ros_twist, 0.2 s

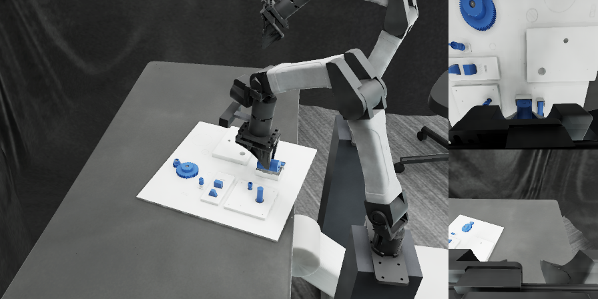R 318 -360 228, 74 4 -67, 2 -100 -4, 74. L 280 21 47, 11 -1 -99, -29 -96 -2, 30. Camera 287 999 829, 9 -79 -61, -99 -12 0

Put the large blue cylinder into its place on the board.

right_twist: {linear: {x: 0.000, y: 0.000, z: 0.000}, angular: {x: 0.00, y: 0.00, z: 0.00}}
right_gripper: {position: 0.074}
left_twist: {linear: {x: 0.000, y: 0.000, z: -0.021}, angular: {x: 0.00, y: 0.00, z: 0.00}}
left_gripper: {position: 0.000}
